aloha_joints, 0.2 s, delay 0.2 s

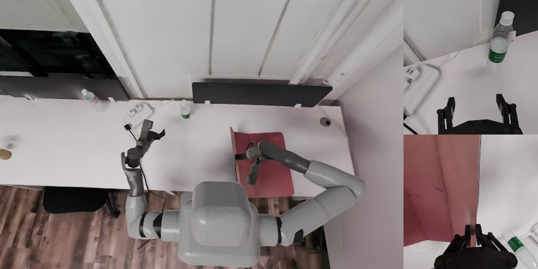R joints 85 62 -101 -121 -27 -30 51, 325 -122 179, 10 33 -94, -11 94 31, 10. L joints 8 25 -18 -116 -10 56 -32, 471 323 194, 79 -22 -57, -27 -96 0, 72. Camera 41 56 1300, 35 2 -94, 4 -100 0
[0.134, 0.434, -0.319, -2.030, -0.173, 0.971, -0.563, 1.00, 1.488, 1.074, -1.761, -2.113, -0.472, -0.520, 0.896, 0.13]

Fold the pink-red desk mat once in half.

[0.134, 0.434, -0.319, -2.030, -0.173, 0.971, -0.563, 1.00, 1.538, 1.400, -1.704, -1.969, -0.579, -0.949, 0.600, 0.00]
